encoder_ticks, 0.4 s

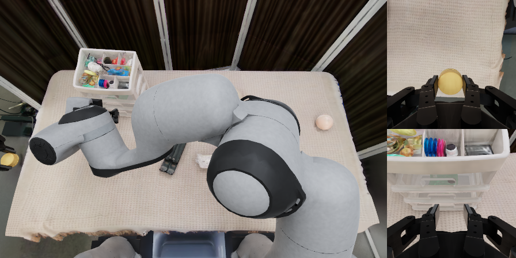R joints 11 43 53 -102 -89 116 68, 493 273 166, 67 -7 -74, -11 -99 -1, 38. L joints -1 -36 39 -148 21 117 66, 295 494 276, 2 -5 -100, -100 -3 -2, 37. Camera 144 -36 845, 37 0 -93, -2 -100 -1
2177,2535,2651,885,1035,3369,2821,38,2034,1640,2496,366,2290,3376,2796,37

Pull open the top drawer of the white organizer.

2212,2593,2641,965,1047,3358,2780,38,2039,1698,2551,427,2316,3383,2875,0
